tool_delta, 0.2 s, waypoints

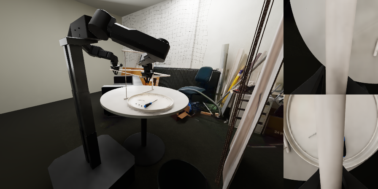R 51 200 977, 3 100 8, 74 3 -67, 20. L -305 167 1292, 2 100 8, 76 4 -65, 24. Camera 409, 0 31 95, 100 0 0

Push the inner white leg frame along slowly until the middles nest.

R485505518497495501499 L483495525502495500501
